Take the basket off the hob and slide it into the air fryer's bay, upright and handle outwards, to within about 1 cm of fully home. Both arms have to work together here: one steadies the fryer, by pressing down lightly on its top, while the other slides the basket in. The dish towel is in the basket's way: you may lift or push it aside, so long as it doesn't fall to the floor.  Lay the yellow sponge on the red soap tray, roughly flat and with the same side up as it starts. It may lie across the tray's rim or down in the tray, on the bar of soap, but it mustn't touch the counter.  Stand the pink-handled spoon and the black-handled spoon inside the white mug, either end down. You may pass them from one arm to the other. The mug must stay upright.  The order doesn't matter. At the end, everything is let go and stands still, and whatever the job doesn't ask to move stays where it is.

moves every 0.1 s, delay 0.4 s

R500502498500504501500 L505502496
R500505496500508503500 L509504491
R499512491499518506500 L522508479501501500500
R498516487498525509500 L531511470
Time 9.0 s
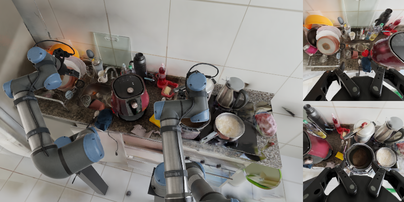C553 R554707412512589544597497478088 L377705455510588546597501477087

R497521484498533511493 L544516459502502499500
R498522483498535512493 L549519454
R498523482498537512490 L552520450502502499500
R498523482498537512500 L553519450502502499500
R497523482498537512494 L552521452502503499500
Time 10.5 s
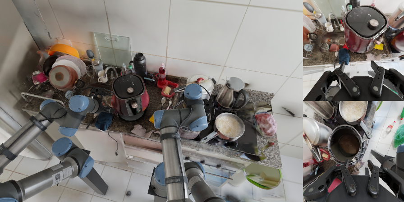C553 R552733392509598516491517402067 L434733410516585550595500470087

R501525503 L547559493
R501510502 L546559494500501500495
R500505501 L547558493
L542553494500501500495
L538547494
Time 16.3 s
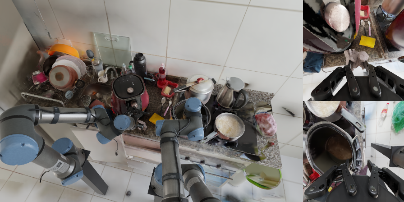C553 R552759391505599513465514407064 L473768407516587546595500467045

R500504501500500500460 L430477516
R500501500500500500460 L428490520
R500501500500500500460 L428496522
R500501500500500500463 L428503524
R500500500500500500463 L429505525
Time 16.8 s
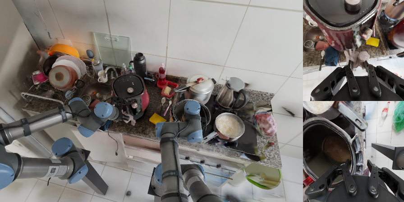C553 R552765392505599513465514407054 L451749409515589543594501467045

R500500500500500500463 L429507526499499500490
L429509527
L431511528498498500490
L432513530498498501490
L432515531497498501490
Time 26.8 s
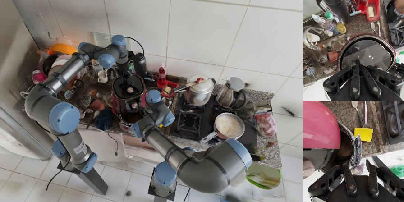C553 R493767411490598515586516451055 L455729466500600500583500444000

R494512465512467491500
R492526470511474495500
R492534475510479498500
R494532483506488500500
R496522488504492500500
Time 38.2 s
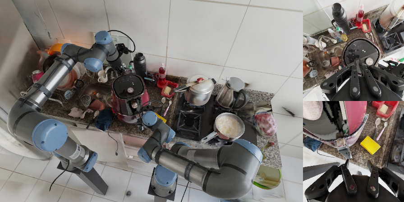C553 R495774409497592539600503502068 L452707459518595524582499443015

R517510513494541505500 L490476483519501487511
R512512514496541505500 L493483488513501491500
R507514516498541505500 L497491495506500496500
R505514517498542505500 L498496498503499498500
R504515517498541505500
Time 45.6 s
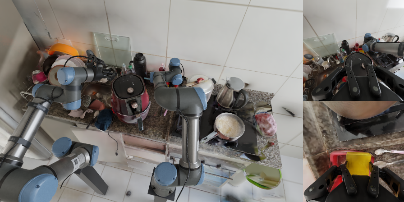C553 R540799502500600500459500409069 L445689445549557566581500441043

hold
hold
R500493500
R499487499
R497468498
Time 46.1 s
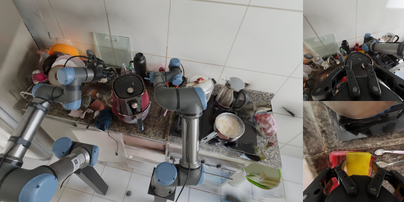C553 R540800502500600500459500409088 L445689445549557566581500441043

R496455497
R493438493500499500500
R491432489500497500500
R484437473500487498489
R479449460501478496489
R472469444500468494476
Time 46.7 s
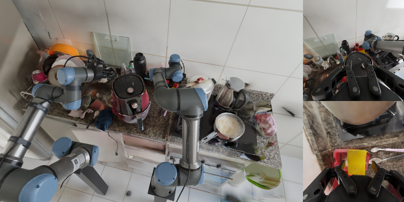C553 R539788501500600499459500409088 L445689445549557566581500441043

R470480438500464493487
R471492437501461492475
R474496439502462491487
R482507448505463488480
R487513453507463486491
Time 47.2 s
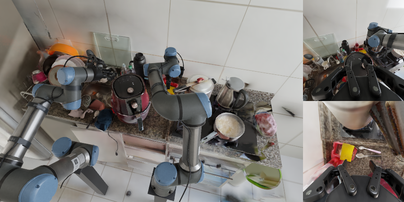C553 R531766485506600500487501401070 L445689445549557566581500441043

R495522463511464485488
R498526467512465484495
R503532473514466484492
R505534476515467483500
R508540482514469484492
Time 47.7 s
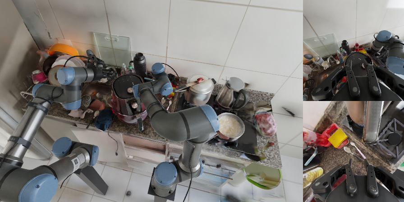C553 R522767461519597514545504411043 L445689445549557566581500441043

R509544486514470484500
R511545502509480489500
R512543514505489494500
R510532519
R507523513
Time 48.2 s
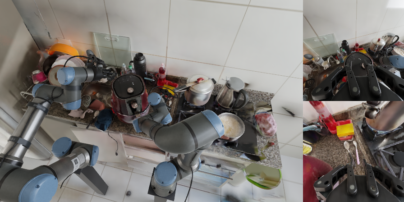C553 R524782450526584548584504447032 L445689445549557566581500441043

R503510506
R501505503
hold
hold
R501504504
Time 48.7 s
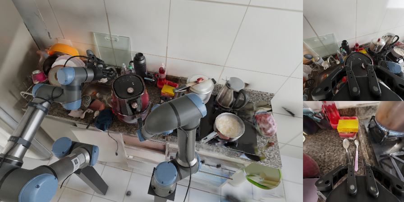C553 R528797454525579557591500459030 L445689445549557566581500441043

R502508508
R504514514500502500500
R505517516
R505516514
R505513510
R503509506
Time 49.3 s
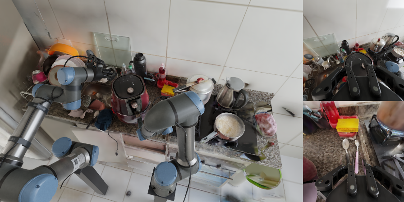C553 R528800456525579557591500459030 L445689445549557566581500441043

R503508506
R502505503500500500470
R502503502500500500470
R501501500500500500471
R501501500499500500488
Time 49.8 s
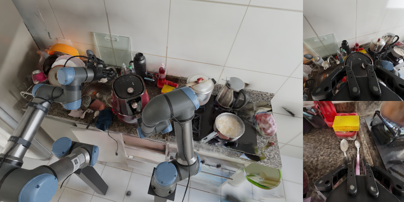C553 R530805461526579556591500458030 L445689445549557566581500441043

R500501500499500500490
R500501500499500500490
R498495496500500500490
R496489492
R493475485
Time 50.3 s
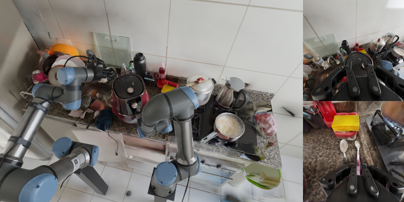C553 R531806462526579556591500458011 L445689445549557566581500441043

R491466480
R492468482
R494477487
R498490494
R499495497
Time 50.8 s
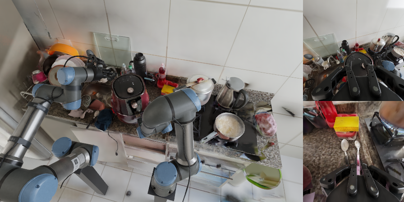C553 R529801459526579556591500458011 L445689445549557566581500441043

hold
hold
hold
R499494498499501500490
R497489496498502501490
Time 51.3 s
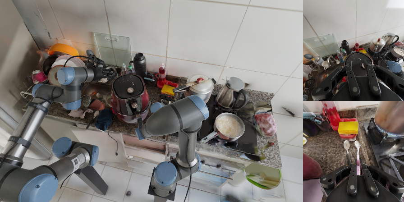C553 R527794455526579556591500458011 L445689445549557566581500441043

R492473491497503503490
R489462487495504504490
R485445481493506506490
R483439479491507507490
R481433478491507507490
R480433480491507507490
R479432484491507507490
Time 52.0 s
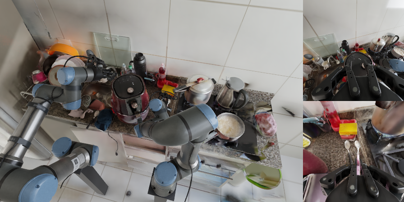C553 R524784451526583550589500454011 L445689445549557566581500441043

R478432488491507507490
R477431494492507506490
R477432498492506506490
R476432503492506506490
R476433505492506506490
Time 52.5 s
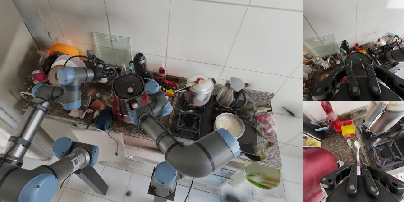C553 R516755442522591535583502444011 L445689445549557566581500441043

R475433506493506506490 L506500496501501499500
R476434506493506506490 L511499492502502498500
R478441506493505505490 L526499481506504495500
R481448506493505504490 L536498473508505493500
R487465504495503503490 L551498462511507491500
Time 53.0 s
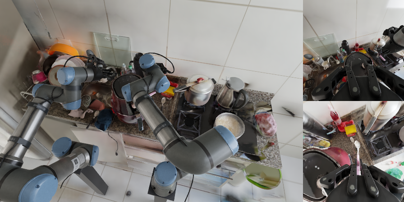C553 R505724442516597521577501436011 L445689445549557566581500441043

R491476503497502502490 L556497458511507490500
R496491501 L558500464511507490500
R498496501 L555502472509506491500
L548508497506504495500
L543512514503502497500
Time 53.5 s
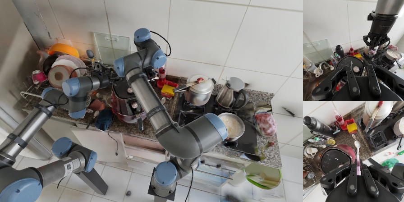C553 R497700444510599511572500430011 L460688435558545568576500435043

L534514528
L529512526
L520508519500500500492
L514505513500500500492
L506502506500500500460
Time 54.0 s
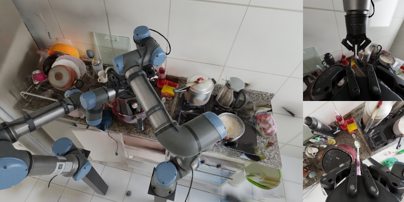C553 R496699444510599510572500430011 L482691430567531568571500430043

L503501503500500500464
L501499501501500500466
L501499501501500500481
L500499500500500500485
L500499500500500499485
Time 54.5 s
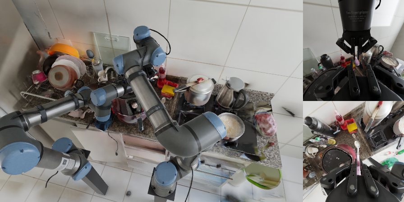C553 R496699444510599510571500430011 L489694437567531568571500430026

L500499500500500499485
hold
hold
hold
hold
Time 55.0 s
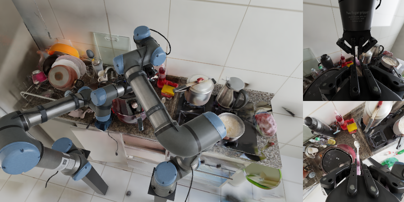C553 R497699444510599510571500430011 L490694437567531568571500430015

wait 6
R499500499500500500524
R499500499500500500524
R499500499500500500524
R500499500500500500512
hold
hold
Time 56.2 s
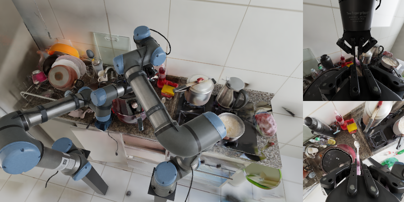C553 R496699444510599510571500430016 L490694437567530568571500430015

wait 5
R503494501
R505488502
R514484502501499500500 L495497496
R520486501501497499500 L490495493
R534503496503492498500 L477491490
R542518491505487497500 L469490490499499501490
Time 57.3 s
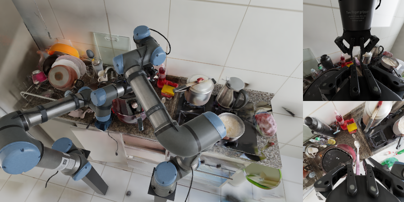C553 R497698444510599510571500430035 L490694437567530568571500430015

R549540488508483495500 L456491505498496502490
R548548488509482494500 L450496520497493503490
R535563493509484494500 L441500536496491503490
R522568497510486495500 L438501538496490503490
R506574503510489496500 L435501542496490503490
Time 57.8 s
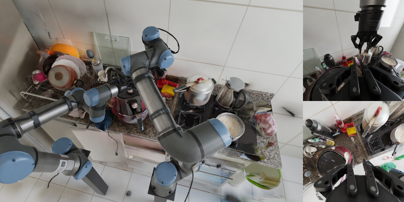C553 R509699443511598515579500438035 L481690435566531568572500431015

R499574504511490496500 L436502542496490503490
R494574506510492496500 L436503543495490503490
R494574506511491496500 L437504543495490503490
R494574506510492496500 L439506546494490504490
R494576505510491496500 L440509548493490504490
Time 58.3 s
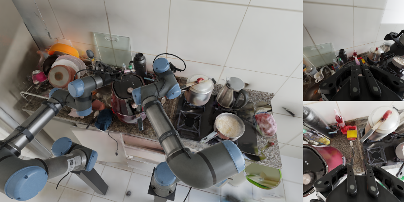C553 R521731442514593534591502459035 L451690452553539576582499443015

R494575505510492495500 L444513551492491504490
R494575505510491495500 L445517552491492504490
R495569509509493496500 L450521554490493505490
R498565512507494497500 L451524555489493505490
R502554520504496498500 L455528557488493505490
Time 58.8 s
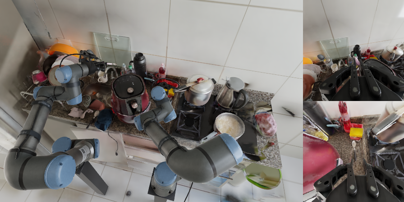C553 R518761444513586549596502471035 L426692470539548579590499456015

R505548524502498499500 L457530558488494504490
R505532522 L460533558487494504490
R503523515 L461535558487495505490
R501509507 L468542556486495505490
R501504503 L475548554486496505490
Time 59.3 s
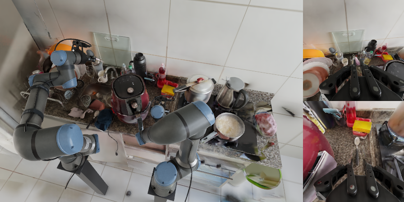C553 R517790450512579560598500480035 L403702495526563573594499467015

L488558549486497504490
L497562544486499504490
L505561536487500504490
L506555531488500503490
L506540521491500502490
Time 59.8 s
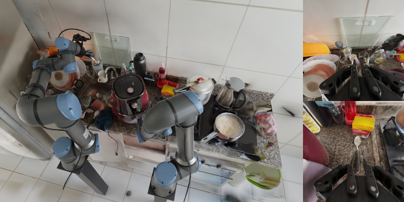C553 R518798455512579560598500480035 L388720520516578560597500475015

L504527514494500501490
L503513505
L502507502
L502502500
L502502500
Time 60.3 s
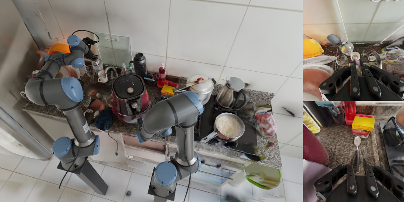C553 R518798455512579561598500480035 L389742534512588545597500476015

L502502500
hold
hold
hold
hold
hold
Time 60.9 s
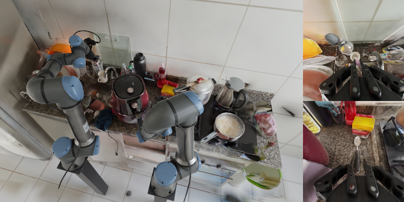C553 R518798455512579561598500480035 L389745535511589544597500475015

R500504503 L500505500501500500490
R501509506 L500511499
R502515511 L500524499504500499490
R504518514499499500500 L500533498505500498490
R503516513 L499540498507500498490
R502514510 L499541498506500498490
R501510506 L499535498506500498490
R501509506 L499530498505500498490
R501505503500500500466 L498522498505500499490
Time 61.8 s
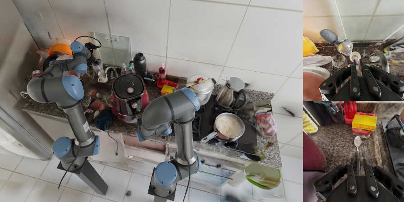C553 R519803460511579560598500481035 L390756534513586549597500475015

R500503502500500500466 L498519498505500499490
R500502500500500500467 L498516498505500499490
R500502500500500500485 L498516497505500498490
R500502500500500499488 L498515498505500498490
R501502499500500499488 L498512498505500499490
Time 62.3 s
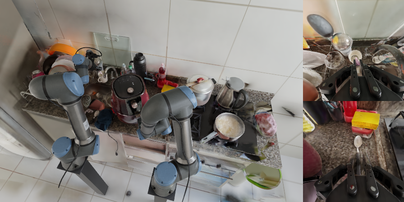C553 R519806462511579560598500481025 L390768534515582556597500475015

R500496495500500499488 L499507499503500500523
R499490491 L499504499501500500523
R497476484 L499501500500500500523
R496467480 L499501500500500500514
R496469481
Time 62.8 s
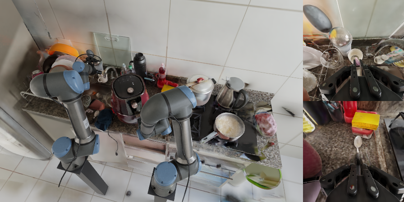C553 R519806462512578561598500481012 L389774533516577562597500475015

R497477486
R498490493 L498495497
R499495497 L497490494
L495477485
L495467480
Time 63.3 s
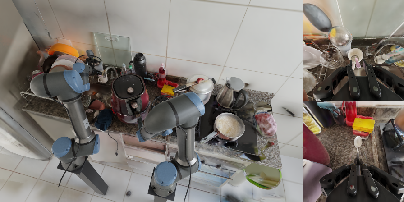C553 R518796455512578561598500481012 L389775532516576562597500475038

L495452479499500500500
L496444483498500500500
L497434487497500501500
L498431488497500501500
L499436490497500501500
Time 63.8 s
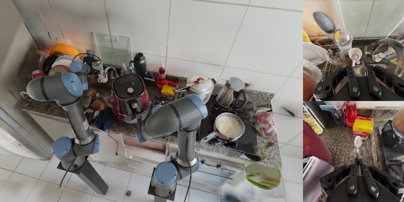C553 R518794454512578561598500481012 L388767527516577562597500475038

L500444491497500501500
L499461494
L499473496
L501488498
L500493499
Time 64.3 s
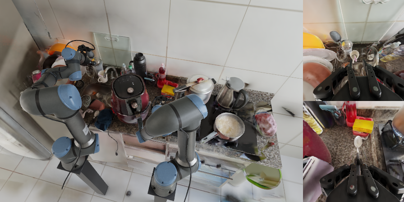C553 R518794454512578561598500481012 L387740521515580558597500475038

L500498499
L500498499
hold
hold
hold
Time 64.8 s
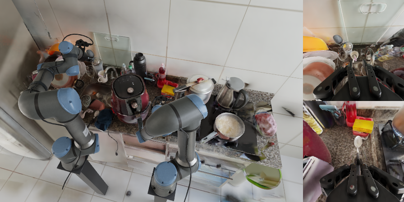C553 R518794454512578561598500481012 L386731520515581557597500475038

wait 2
R500494498499501501490 L501493498
R500489496498502501490 L502487497501500499500
R498473491495505503490 L505468492504500499500
R497462487494507504490 L506456488507500498500
R496444482492511505490 L514444475509501497500
R496438479491512505490 L521443466510503496500
R494430479490513506490 L532453452511505496500
R492431480490512506490 L537464447511506496500
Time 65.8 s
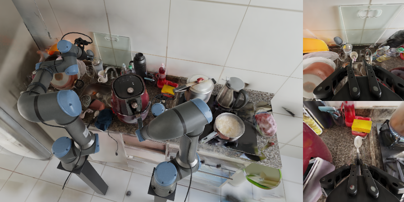C553 R518788452513581557597501477012 L387724518516579559597500475038

R489431485490512506490 L541472442511507496500
R487431489490512506490 L542472442511508496500
R483431495491512506490 L544475441511508496505
R480431498491511505490 L545477442510508496505
R477432502491511505490 L548480443509508496505
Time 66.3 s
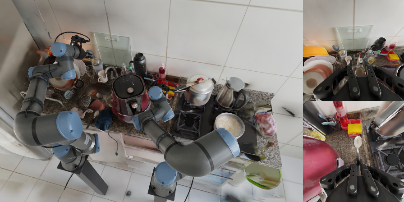C553 R515760443515590541591503459012 L399703500524567570595499469038

R476434505491510505490 L549482444509509496500
R476434506492510505490 L552486444509509495500
R476435506492510504490 L553488445508509495500
R479441505493509504490 L556492447507509496500
R481449504493508503490 L557495448506510496500
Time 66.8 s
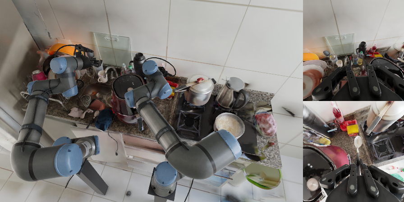C553 R507729441514596525582503443012 L419692474536554576590499457042

R487466502495505503490 L558498449505510496500
R491477502497504502490 L558499449505510496500
R496491500 L559499450505510496500
R499495500 L559500450505510496500
L556501459504509496500
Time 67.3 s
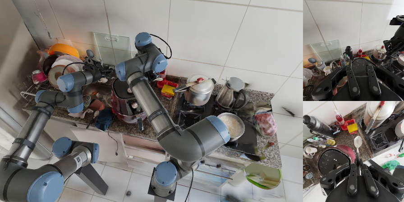C553 R498703444511599512573501431012 L444688450551542575583499444042

L553504468504507497500
L547509494502505498500
L544512512501503499500
L535514527
L531513526
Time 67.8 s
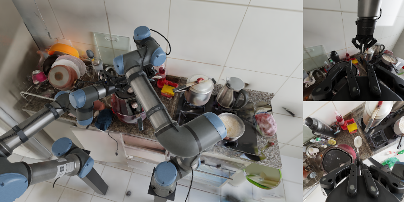C553 R496699444510599511571501430012 L470687429564533570574500432042

L520509520500500500493
L515506514500500500493
L507503506500500500460
L504501503500500500464
L501500500500500500465
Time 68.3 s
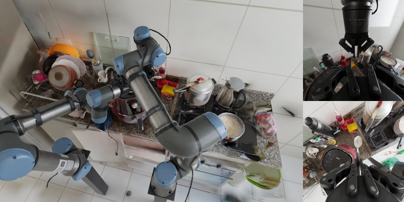C553 R496699444510599510571500430012 L487693435567531568571500430042

L501500500500500500481
L501500500500500500483
L501500500500500500483
L501500500500500500483
hold
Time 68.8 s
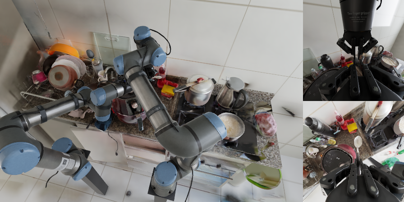C553 R496699444510599510571500430012 L489694437567531568571500430016

R499500500500500500522
R499500500500500500522
R499500500500500500522
R500500500500500500512
hold
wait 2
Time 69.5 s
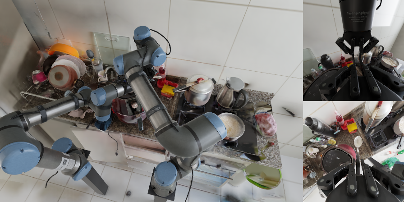C553 R496699444510599510571500430029 L490694437567531568571500430016

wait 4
R502495501
R505490502
R513482501500499500500 L495497497
R520480500 L490495493
R535487492499496500500 L477491490
R546497485499494500500 L469489491500499500490
R551504479500493500500 L455491506499495501490
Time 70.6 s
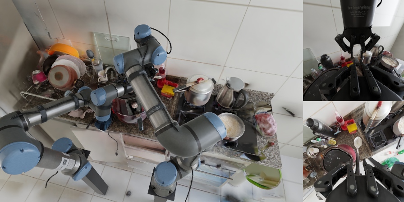C553 R497696444510599511571501430035 L490694437567531568571500430016

R547504480501494500500 L449495520497493502490
R533504486500496500500 L440500535496490503490
R523503491500497500500 L437500539496490503490
R509501497 L435502542496489503490
R505501498 L434501542496490503490
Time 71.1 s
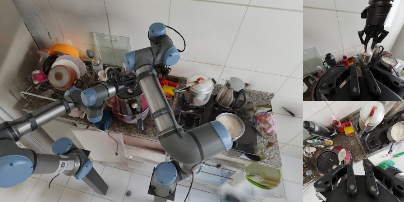C553 R515693439509599511576500435035 L477690436565532569573499432016

L436502542495490504490
L436503543495490504490
L438504546494490504490
L439506548494490504490
L442509551492491504490
